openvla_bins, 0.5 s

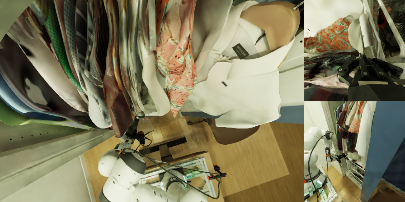R -94 91 959, 37 -91 -18, -17 -26 95, 8. Camera 1017, 0 -9 -100

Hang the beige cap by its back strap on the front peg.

129 128 128 127 128 128 1
